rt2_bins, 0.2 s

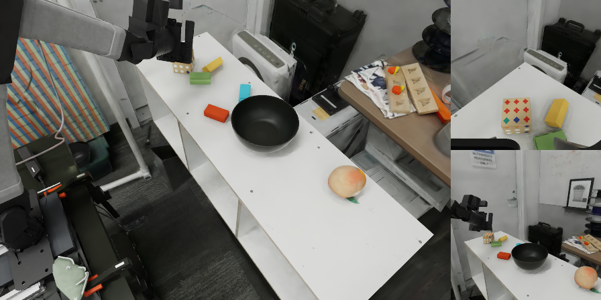R 481 274 411, 63 61 -47, 70 -72 0, 74. Camera 247 -348 897, 30 47 -83, 85 -53 0

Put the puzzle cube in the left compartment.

0 130 132 125 129 127 130 0
